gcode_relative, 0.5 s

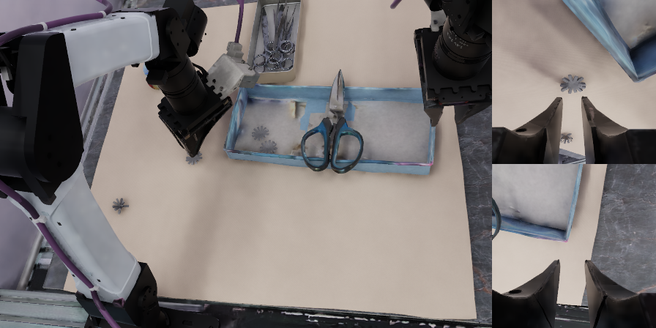R 331 -57 125, 27 13 -96, 21 -98 -7, 28. L 301 328 37, 4 0 -100, -63 -78 -3, 18. Camera -82 -29 703, 45 32 -84, 24 -94 -23

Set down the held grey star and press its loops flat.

T2 G91 G1 X-0.7 Y-0.5 Z0.6 A0.1 B-0.2 C0.0 S18.9
